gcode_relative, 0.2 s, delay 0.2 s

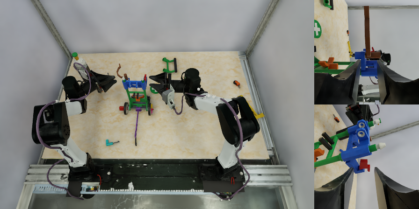R 367 10 230, 4 100 1, 37 -2 93, 36. L 405 201 209, 65 -76 0, -1 -1 100, 29. Camera -158 -46 946, 49 4 -87, 1 -100 -4

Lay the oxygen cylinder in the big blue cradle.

T1 G91 G1 X-0.7 Y-0.2 Z-0.2 A0.0 B0.0 C0.0 S36.7
T2 G91 G1 X0.0 Y0.0 Z0.0 A0.0 B0.0 C0.0 S29.3
